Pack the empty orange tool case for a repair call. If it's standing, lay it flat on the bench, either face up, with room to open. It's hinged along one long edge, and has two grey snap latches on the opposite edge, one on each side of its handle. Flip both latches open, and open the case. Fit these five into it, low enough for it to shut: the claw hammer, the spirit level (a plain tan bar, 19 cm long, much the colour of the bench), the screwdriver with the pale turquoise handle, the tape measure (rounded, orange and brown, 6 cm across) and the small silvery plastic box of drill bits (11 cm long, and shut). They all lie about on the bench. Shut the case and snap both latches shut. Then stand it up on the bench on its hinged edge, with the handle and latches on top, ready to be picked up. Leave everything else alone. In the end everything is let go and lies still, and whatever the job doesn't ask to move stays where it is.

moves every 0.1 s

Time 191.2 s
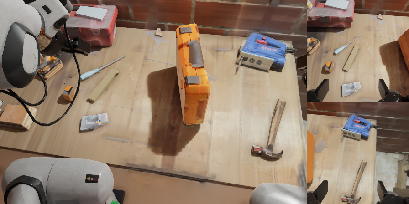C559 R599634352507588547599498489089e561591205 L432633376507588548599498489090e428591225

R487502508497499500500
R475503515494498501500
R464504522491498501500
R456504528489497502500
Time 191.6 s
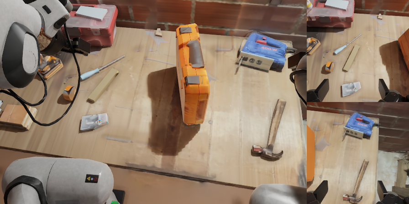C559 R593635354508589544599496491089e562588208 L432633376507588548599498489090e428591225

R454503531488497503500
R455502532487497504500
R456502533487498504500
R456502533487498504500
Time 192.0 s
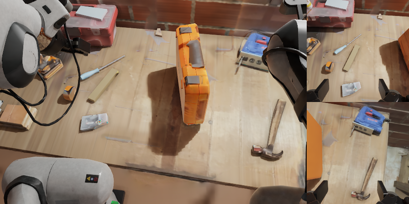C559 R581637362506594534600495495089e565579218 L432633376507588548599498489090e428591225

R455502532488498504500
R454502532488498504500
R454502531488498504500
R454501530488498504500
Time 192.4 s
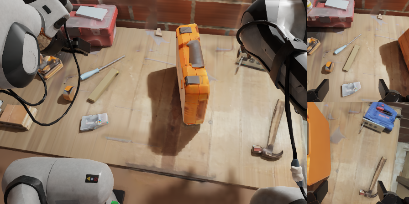C559 R568638369505597524600496498089e566570232 L432633376507588548599498489090e428591225

R454501531488498504500
R453502531487498504500
R454502531487498504500
R453503531487498504500
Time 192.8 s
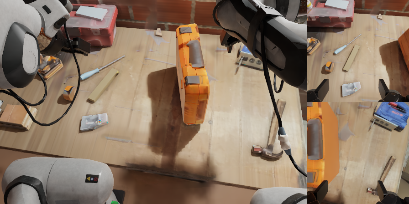C559 R556640376503599514600497502089e567565247 L432633376507588548599498489090e428591225

R452503531487498504500
R452503530488498503500
R452504528490499503500
R452505527492500502500
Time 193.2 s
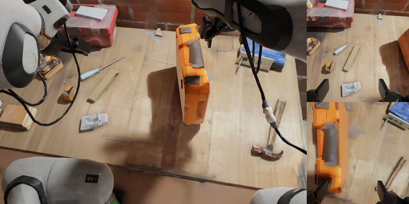C559 R543642383501600504600499505089e567563263 L432633376507588548599498489090e428591225

R456506524494500502500
R467503518496500501500
R474503514
R479502511
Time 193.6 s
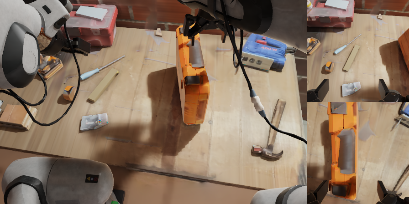C559 R532645388499600500600501506089e567563273 L432633376507588548599498489090e428591225

R481501510
R483501509
R485501509
R488501509
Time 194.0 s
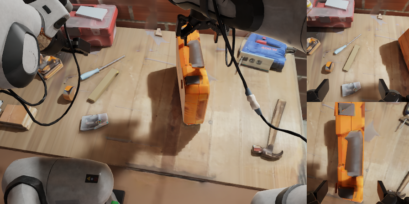C559 R527646389499600499600502506089e567564276 L432633376507588548599498489090e428591225

R490501509
R490501509
R490501509
R490501509
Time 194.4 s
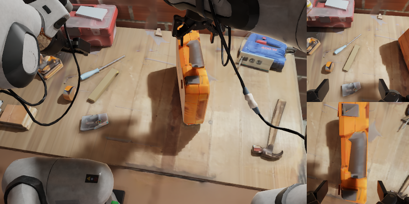C559 R525646390499600499600501506089e566564278 L432633376507588548599498489090e428591225

R493500508
R495499508
R498498507
R498498507
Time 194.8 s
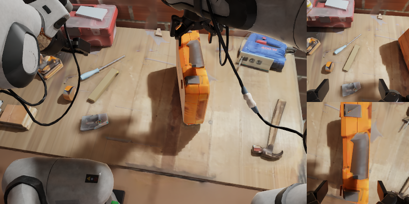C559 R523647390499600499600501506089e566564279 L432633376507588548599498489090e428591225

R499498506
R499498506
R498499505
R498499504
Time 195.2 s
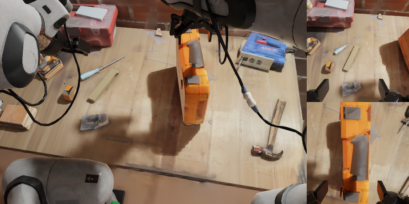C559 R523646392500600500600500505089e566564280 L432633376507588548599498489090e428591225

R499500502
hold
hold
R501499498
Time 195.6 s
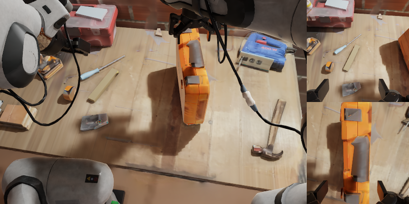C559 R523647392500600500600500505089e566565281 L432633376507588548599498489090e428591225

R501499498
R501499498
R502499498
R502499498
R501499498
R501499499
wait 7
R501513505
R501526512
R500538518
R498548522
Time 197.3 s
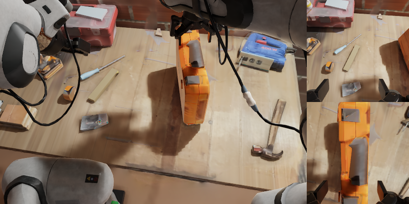C559 R524651394501600500600499505089e566565283 L432633376507588548599498489090e428591225

R497552522
R496549517
R496543512
R497536507
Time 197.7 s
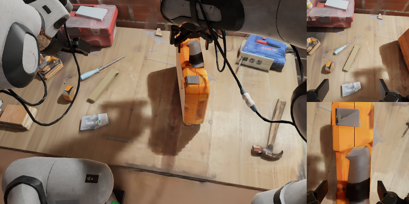C559 R523664398500600498600500505089e566567290 L432633376507588548599498489090e428591225

R497532504
R498528503
R498526502
R499525503
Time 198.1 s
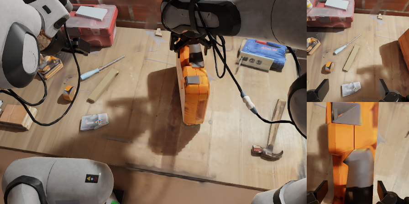C559 R523670398500600499600500505089e566568292 L432633376507588548599498489090e428591225

R499525503
R499524503
R498523503
R498520502
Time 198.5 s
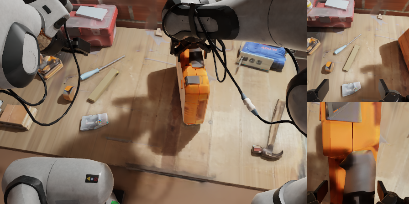C559 R523674398500600499600500505089e566568294 L432633376507588548599498489090e428591225

R498518502
R498514502
R499511503
R499509503
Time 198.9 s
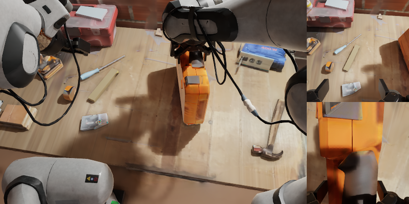C559 R523677398500600498600500505089e566568294 L432633376507588548599498489090e428591225

R499508503
R498508503501500501460
R498508503501500501460
R498507502501500500460
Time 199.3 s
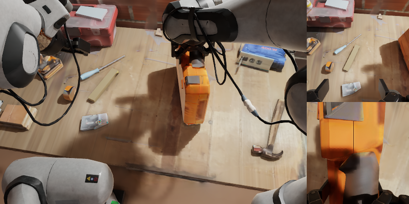C559 R523677399500600499600500505079e566568295 L432633376507588548599498489090e428591225

R499507501500500500460
R499507501500500501460
R500507501500500501460
R500507501
R500507501
R500507501
R500507501
R500501501
R500496501
R500491501
R500485502
R500484504500507501490
R500482507500514501490
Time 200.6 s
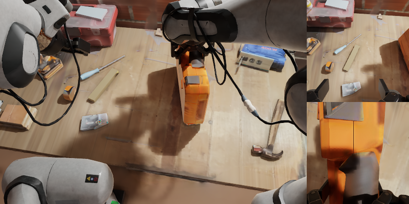C559 R523677399500600499600500503079e566568295 L432633376507588548599498489090e428591225

R499482510500521501490
R499482514500526501490
R497482517500528501490
R497482518500529501490
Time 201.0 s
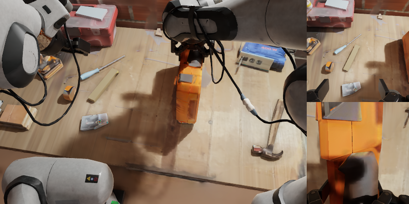C559 R523677400500600499598500479079e566569296 L432633376507588548599498489090e428591225

R497482520500529501490
R498482520500529501490
R498482520500529500490
R499483520500529500490
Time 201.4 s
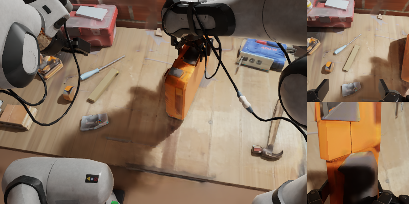C559 R523677404500600499590500456080e566570299 L432633376507588548599498489090e428591225

R499483519500529500490
R500483519500529500490
R500483519500529500490
R501483518500529500490
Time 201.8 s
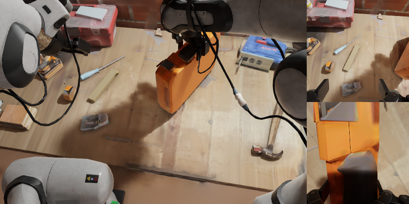C559 R522677408500600500571500430080e565572302 L432633376507588548599498489090e428591225

R501483518500529500490
R501483518500529500490
R501483517499529500490
R500483517499529500490
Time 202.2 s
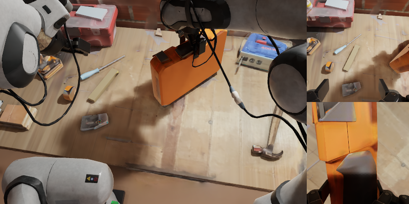C559 R522677411500600500552500415080e565573305 L432633376507588548599498489090e428591225

R500483517499529500490
R500483517500529500490
R500483516499529500490
R500483516499529500490
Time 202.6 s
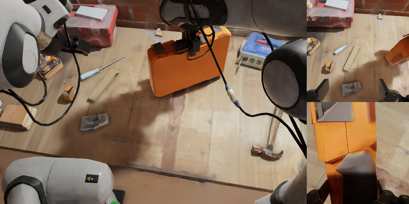C559 R522677416500600501523500403080e564575308 L432633376507588548599498489090e428591225

R500483515499529501490
R499483515499529501490
R499486513499526501490
R498488512499523501490
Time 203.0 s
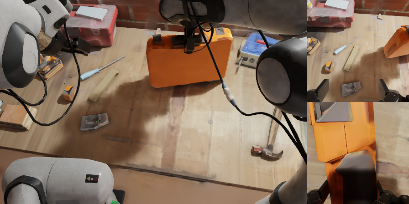C559 R522677419500600501499501400081e563577310 L432633376507588548599498489090e428591225

R498492508499516501490
R497495505499510501490
R497496503499506501490
R497499502499504501490
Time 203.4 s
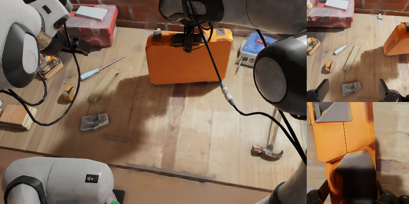C559 R522677421501600501489501401081e562578311 L432633376507588548599498489090e428591225

R497502502499504501490
R497502502499504501490
R497504502499504501490
R497506502499504501490
R497507502499504501490
R497508502499504501490
R497508502499504501490
R497508502499504501490
R497508502499504501490
R497508502499504501490
R497508502499504501490
R497508502499504501490
R497508502499504501490
R497508502499504501490
R497508502499504501490
R497508502499504501490
R497503502499504501490
R497498502499504501490
R497493502499504501490
R497487502499504501490
R497482502499504501490
R497477502499504501490
R497477502499504501490
R497477502499503501490
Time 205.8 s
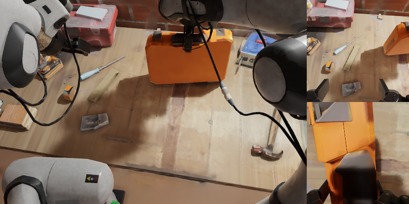C559 R522677421501600501488501401081e562578312 L432633376507588548599498489090e428591225

R497478502499503502490
R497478502
R497480502
R497482502
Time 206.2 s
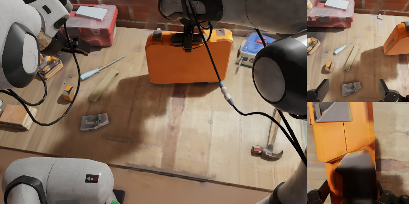C559 R522677421501600500487500401081e562578312 L432633376507588548599498489090e428591225

R497486502
R497490502
R497493502
R497495502
R497497502
R497500502
R497501502
R497502502
R497502502
R497502502
R497502502500501502514
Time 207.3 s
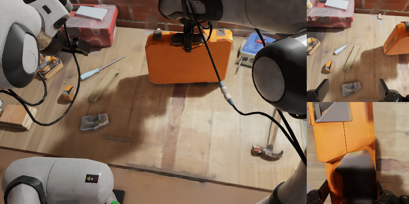C559 R522677421501600500486500401081e562578312 L432633376507588548599498489090e428591225

R497502502500501502508
R497502502500501502508
R497502501500501502507
R498501500
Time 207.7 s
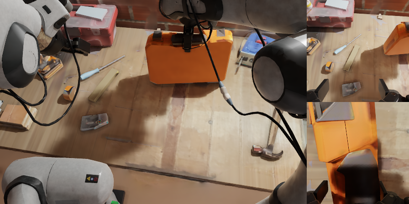C559 R522677421500600500484500401089e562578312 L432633376507588548599498489090e428591225

R498500500
R498500500
R498500500
R498500500
hold
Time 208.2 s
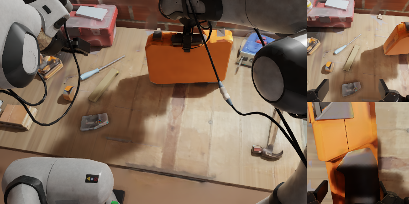C559 R521678421499600500484500401089e562578312 L432633376507588548599498489090e428591225

hold
R500491500
R501481500
R501468500 L505502505499500500500
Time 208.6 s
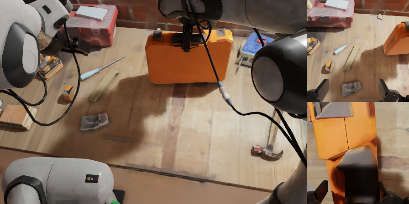C559 R521676422499600500485500401089e562578312 L432633376507588548599498489090e428590225

R502457499 L510503510497500500500
R505448498500497499500 L518506517495500501476
R508443496500496499500 L525507525494500501476
R510449493499495499500 L526505527494500501477
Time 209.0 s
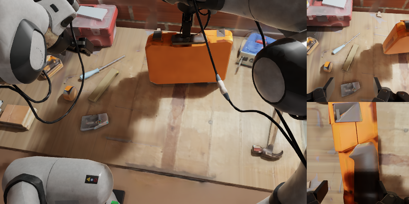C559 R520664424499600501486501401089e562578311 L436635379506589545599499488069e427587229

R514463492499488499477 L531505532492500501493
R517477491499481499477 L534506535491499500500
R521489491498476499478 L537507538490499500500
R524495491498474499494 L539508540490499500500
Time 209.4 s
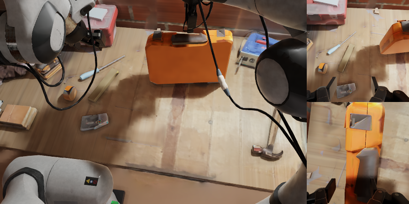C559 R523657424499600502505502400066e563577310 L444638386505592538599500487066e428577241

R526496490498473499500 L539508541490499500500
R526495490498472499500 L540508542490499500500
R525495488498472499500 L540508541490499500500
R524495487498472499500 L540509541489499500500
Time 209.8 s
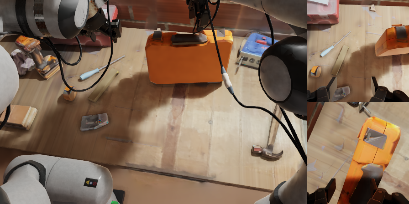C559 R529657426499600502533502405066e564577310 L454641397504595531599500486066e431568258

R524495486498472499500 L540509539489499501500
R524495485498472499500 L539509538489499501500
R525495484498472499500 L540508537489499500500
R525495483498471499500 L539508537489499500500
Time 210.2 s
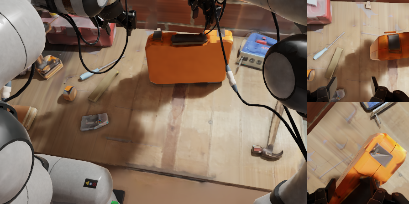C559 R534657427499600501558502419066e566577311 L464644407502598522599501485066e435564276

R525495483498471499500 L539508537489499500500
R525495483498472499500 L540508537489499500500
R525495483498472499500 L540508537489499500500
R525495483498472499500 L540509537489498501500
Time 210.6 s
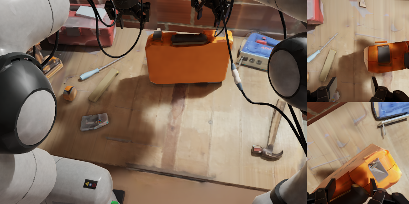C559 R539657427499600501577502436066e568576310 L472647415502599514599501485066e438563291

R524495482498472499500 L540509537489498501500
R524495482499472499500 L540510538489499501500
R518495482499480499500 L529507529492499501500
R517496482499481499500 L525510526493499501500
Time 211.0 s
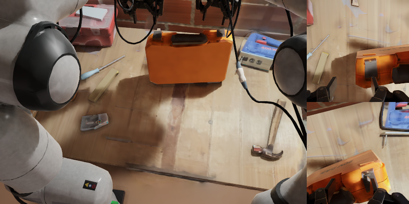C559 R544657428498600501592502461066e570576310 L484651425501600504599500484066e443567309

R515496483499482499500 L521511522495498501500
R515497483499482499500 L520510519496498501500
R513497484499488498500 L515506514497498501500
R512499484499491498500 L513507511
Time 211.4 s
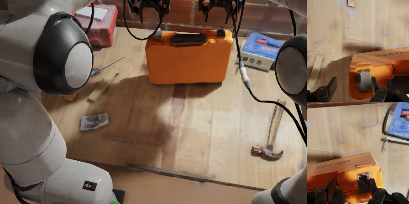C559 R546657427498600500597502475066e570576310 L489655430501600501599499484066e446570318

R511501484499493498500 L510507509
R511503484499494498500 L509507507
R511503485499495498500 L508507507
R511503486500495499500 L508506507
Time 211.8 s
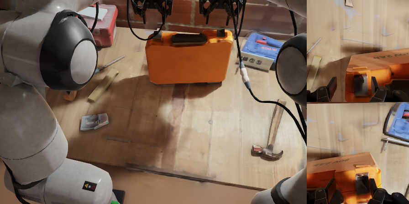C559 R547659427498600499598501480066e571576310 L491658431501600499599499485066e447571321

R511502487500495499500 L508506508
R511502487500495499500 L508506509
R510502487500496498500 L508506509
R509500487500497498500 L506504509
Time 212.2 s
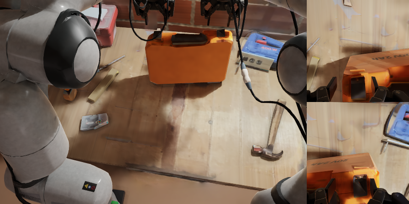C559 R548660427498600499599502483066e571576310 L492659432501600499599498485066e447572322

R508499487 L504502508
R508497488 L503500507
R508497488 L502499506
R508497488 L502499506
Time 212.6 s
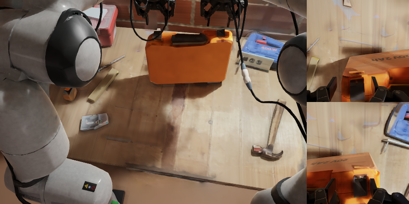C559 R548661426498600499599502484066e571575309 L493660433501600499599499485066e448573323

R508497489 L502500505
R507497491 L502500503
R505498494 L501501502
R503500497
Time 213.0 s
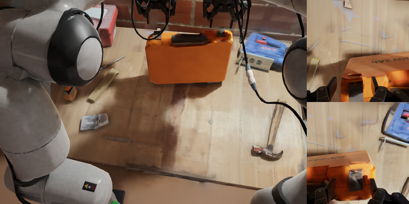C559 R550660423500600499599500485066e572574306 L493660434500600500599500486066e448573324

hold
R500502502
R500501503 L499499499
R500501503 L499499499
R499500503 L499499499
R499500503 L499499498
R499501503 L498499498
R499500503 L498499498
R499500503 L498499498
R499501503 L498499498
R499500503 L498499498
R499501503 L499499499
R499501503 L499499499
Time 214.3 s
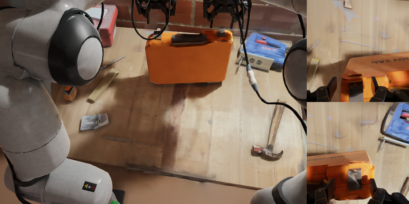C559 R550660423500600500599500486066e572573306 L493660434500600500599500486066e448573324

R499501502
hold
hold
hold
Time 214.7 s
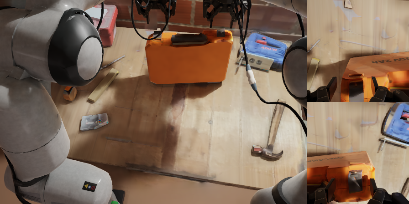C559 R550660424500600500599500485066e572574307 L493660434500600499599500486066e448573324

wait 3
R500503500500497500500 L499503495500498500500
R500506502500495500500 L499506491500495500500
R500509503500492500500 L498509488500493500500
R500511505500491500500 L498512484500492500500
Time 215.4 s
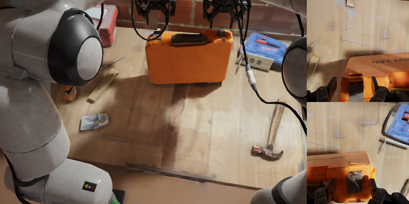C559 R550661424500600499599500489066e572574307 L493661433500600499600500490066e448573324

R500513506500491500500 L498513484501493500500
R499513507500493500500 L499514486501494499500
R499513506501495500500 L500514489502495499500
R499512506501496500500 L501514492502497499500
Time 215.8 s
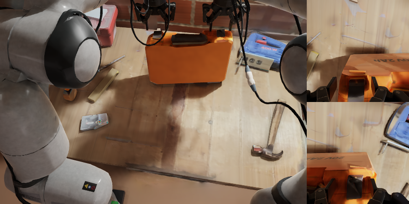C559 R550665425500600498600500494066e572575309 L492664430499600498600501495066e448572322

R500508504501497500500 L502511494
R500505503 L502507495
R500503502 L502504496
R500503502 L502502497
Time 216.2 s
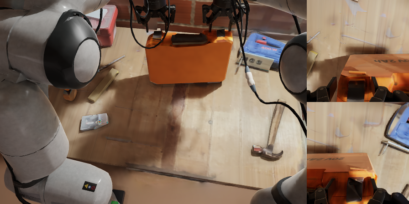C559 R550666425500600498600500495066e572576310 L492666430499600499600501496066e447572322

R500503502501498500460 L502502496501499499460
R500503502501498500460 L502501496500499499460
R500503502501498500460 L502501497500500499460
R503506499500499500460 L501501498500500500460
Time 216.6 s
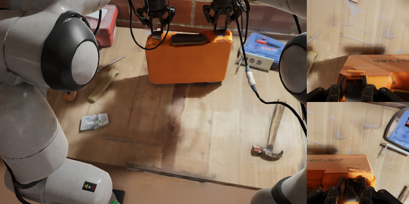C559 R551665426501600500600499496032e572576310 L492666429500600501600500497033e447571321

R498507497499499501466 L500503498499500500467
R497507497499500502468 L500503499499500500468
R497507497499500502468 L500503499499500500468
R497507497499500502468 L500503499499500500468
R497507497 L500503499
R497507497 L500503499
R497507497 L500503499
R497507497 L500503499
R497507489 L499503491
R497507481 L499503483
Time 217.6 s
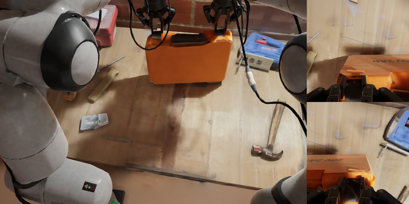C559 R551665426501600500600499496031e572575309 L493666429500600501600500497032e447571320

R496507472 L499502474
R496506463 L498501465498500500490
R495506450 L497501452497500500490
R495507440498500502490 L497501442496500500490
